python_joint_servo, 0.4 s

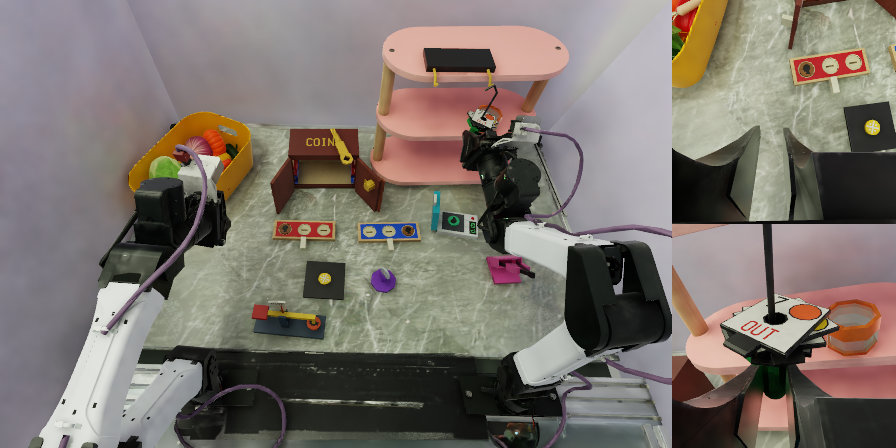R joints 7 92 45 57 2 11, 481 -241 264, 98 10 19, 14 -97 -19, 18. L joints -4 48 51 -37 7 3, 265 273 227, 82 -17 -54, -18 -98 3, 18. Camera -144 44 846, 55 1 -83, 2 -100 1
right.servo_j([0.114, 1.600, 0.789, 1.002, 0.028, 0.185])
right.gripper.move(0.018)
left.servo_j([-0.070, 0.832, 0.889, -0.642, 0.118, 0.045])
left.gripper.move(0.018)

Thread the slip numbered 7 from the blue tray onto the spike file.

right.servo_j([0.100, 1.671, 0.894, 0.997, 0.017, 0.166])
right.gripper.move(0.000)
left.servo_j([-0.081, 0.818, 0.877, -0.597, 0.069, 0.040])
